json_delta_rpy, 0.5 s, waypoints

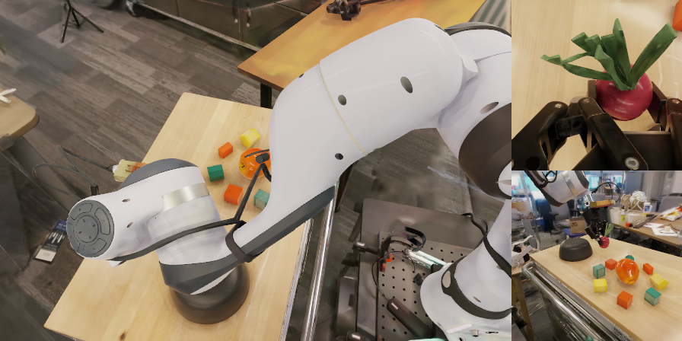R 638 29 57, 6 -51 -86, -100 -10 -1, 49. Camera 384 329 722, 15 -57 -81, -97 -26 0

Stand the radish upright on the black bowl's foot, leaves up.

{"arm": {"position": {"x": -32.4, "y": 31.7, "z": 49.0}, "rotation": {"roll": 0.5, "pitch": 0.3, "yaw": -8.3}, "grip": 0.11}}
